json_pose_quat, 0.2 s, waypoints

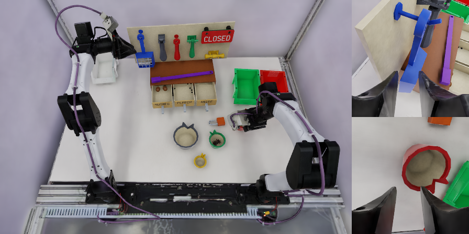R 279 -271 102, 14 34 -93, 94 26 24, 36. L 553 224 271, 41 -89 -19, -89 -43 11, 28. Camera -166 14 957, 49 3 -87, 1 -100 -3
{"right": {"position": [0.279, -0.271, 0.102], "rotation": [0.044, -0.581, -0.792, -0.182], "gripper": 0.036}, "left": {"position": [0.553, 0.224, 0.271], "rotation": [0.375, 0.671, -0.378, 0.516], "gripper": 0.028}}

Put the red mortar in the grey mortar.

{"right": {"position": [0.278, -0.275, 0.092], "rotation": [0.039, -0.579, -0.798, -0.159]}, "left": {"position": [0.517, 0.245, 0.279], "rotation": [0.322, 0.714, -0.351, 0.513]}}
